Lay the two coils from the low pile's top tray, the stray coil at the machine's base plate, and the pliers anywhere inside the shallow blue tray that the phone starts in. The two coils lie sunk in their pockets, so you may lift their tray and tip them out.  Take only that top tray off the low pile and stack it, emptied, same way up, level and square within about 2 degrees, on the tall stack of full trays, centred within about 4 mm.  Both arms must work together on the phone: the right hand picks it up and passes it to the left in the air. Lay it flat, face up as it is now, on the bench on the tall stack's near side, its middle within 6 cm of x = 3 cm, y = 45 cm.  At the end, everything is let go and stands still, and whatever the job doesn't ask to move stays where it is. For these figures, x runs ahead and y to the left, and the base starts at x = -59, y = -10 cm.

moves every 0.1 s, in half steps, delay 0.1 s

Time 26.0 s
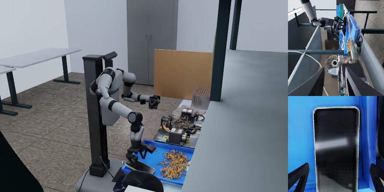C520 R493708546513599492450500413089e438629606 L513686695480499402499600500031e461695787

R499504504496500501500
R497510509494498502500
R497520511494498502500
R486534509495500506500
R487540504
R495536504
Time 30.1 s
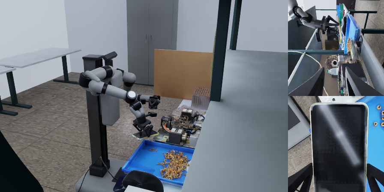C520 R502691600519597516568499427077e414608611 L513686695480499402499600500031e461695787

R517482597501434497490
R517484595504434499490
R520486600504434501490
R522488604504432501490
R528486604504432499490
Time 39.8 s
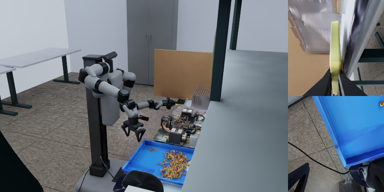C520 R485682566500600500573500432089e413602615 L578717796600500508500600499009e457707751

L510502497500504500492
L509502495
L507504496
L505506494
L505504494
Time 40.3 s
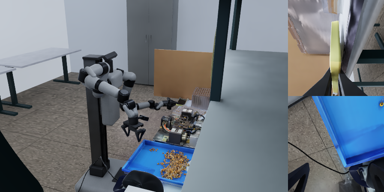C520 R485682566500600500573500432089e413602615 L580718796600500507500600499009e458706753

L501504498
L501506498
L501504496
L501504496
L501508498
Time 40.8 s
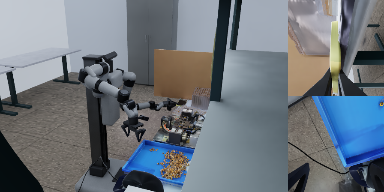C520 R485682566500600500573500432089e413602615 L580720795600500506500600499009e459706753

L501508498
L501504498
L499504498
L499504498
L499504498
L499504498
L499504498
L499504498
L499504498
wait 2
L500500500499502502530
L500498500499502502530
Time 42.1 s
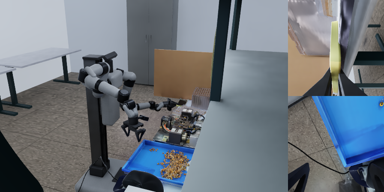C520 R485682566500600500573500432089e413602615 L580720795600499506501600500011e459706754

L499498502500500500525
L499494502499500498506
L484492501
L470490497
L441486493
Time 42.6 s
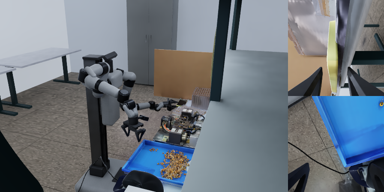C520 R485682566500600500573500432089e413602615 L579720795600500506500600500037e457706753

L422490491
L417482482501510502500
L425478467502520506500
L445458435506544505500
L459444414508562506500e454488575
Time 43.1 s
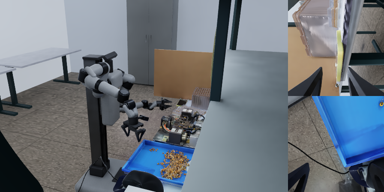C520 R485682566500600500573500432089e413602615 L563716787600501494499600500037e443708751

L466436404511572507495e474482600
L470432401512572507495
L471434398512572507495
L471432398510572505500
L473428397509574503500
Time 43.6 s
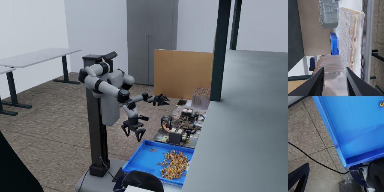C520 R485682566500600500573500432089e413602615 L555703762578509438494600508032e441703772

L470436394510574505500
L470436396510574505495
L471434398512574505495
L476436401512574505495
L478434400511574503500
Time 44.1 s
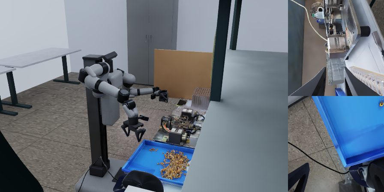C520 R485682566500600500573500432089e413602615 L547689735525517405495599516026e459687795

L488446420535554500500
L499450442560534490500
L506458450571526486500
L499464444570528489500
L504460444567528488500
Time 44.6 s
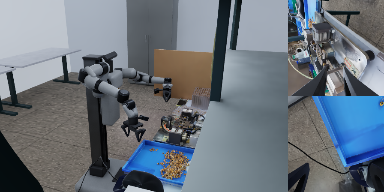C520 R485682566500600500573500431089e413602615 L543683717486555418505583555024e487657801

L516448443564528484500
L516446436562528485500
L512448429563528487500
L511456434564528489500
L512464436564530489500e550392351
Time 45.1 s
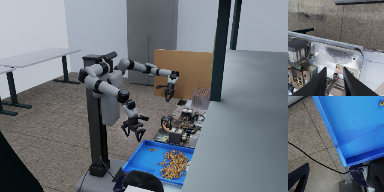C520 R485682566500600500573500431089e413602615 L545679705478593470527535590024e505634783

L514482437550524485500e528396360
L521484439539520477500
L532510446511506467500
L539548463492496461500
L537576478481492464500e499536544
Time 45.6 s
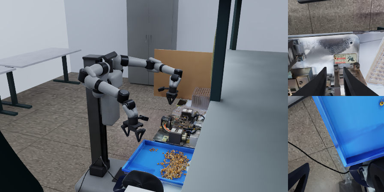C520 R484682566500600500573500431089e413602615 L551681693495600505540498592024e511619759

L539580492482490468500e497542545
L523566493490496482500
L505556490
L503540489
L502528485
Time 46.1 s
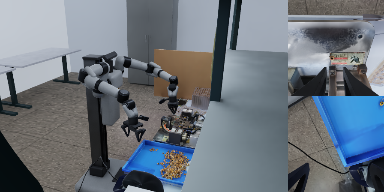C520 R485682566500600500573500431089e413602615 L558699692513599498535498594024e512628765

L500514487
L500506487
L500496487
L498492488
L499490490
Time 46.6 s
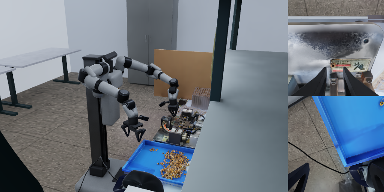C520 R485682566500600500573500431089e413602615 L558704692513599498535498594024e512631764

L499490490
L499490490
L499490490
L498492492
L498496494
L499496496
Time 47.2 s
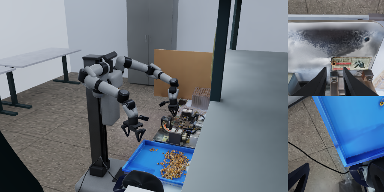C520 R485682566500600500573500431089e413602615 L558703691513599497535499594024e512632764

L499496498
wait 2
L502502499
L502506499
L501508497
L502510499
L504510501
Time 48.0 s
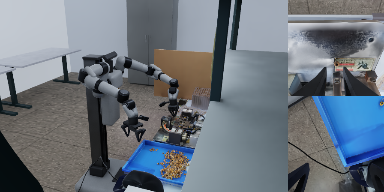C520 R485682566500600500573500431089e413602615 L558704690513599496535500594024e512632763

L504510501
L504508501
L504508501
L504508501
L503510503
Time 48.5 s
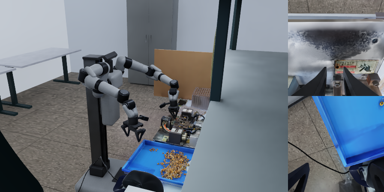C520 R485682566500600500573500431089e413602615 L559706690513599495535500594024e513634763

L503508501
L503508501
L503508501
L501508502
L501508504
